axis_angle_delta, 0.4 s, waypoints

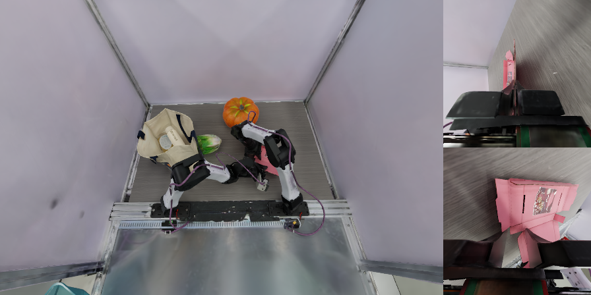R 291 -171 25, -1 -51 -86, -24 -83 50, 43. L 202 -205 65, 10 -93 -36, -54 25 -80, 2. Camera -170 16 951, 50 2 -87, -1 -100 -3

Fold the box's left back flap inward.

right position: 0.8 0.2 0.4; rotation: 0.56 -0.83 -0.02 2.9; gripper: 4.3
left rotation: 0.65 0.22 0.73 0.2; gripper: 0.0
